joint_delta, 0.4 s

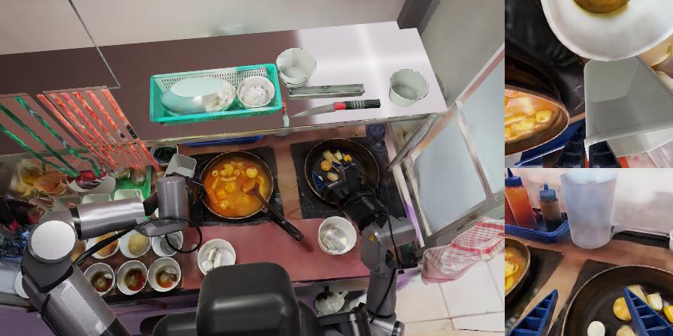R joints -6 -27 -28 -127 122 -68 70, 463 -284 120, 85 35 -39, 37 -93 -2, 66. L joints 65 160 72 -114 -115 -54 23, 490 127 82, 55 -1 -83, 37 90 24, 3. Camera 49 -47 1089, 41 -2 -91, -9 -100 -2

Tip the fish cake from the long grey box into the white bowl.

R488494513510507494501499 L527491511496478497499498
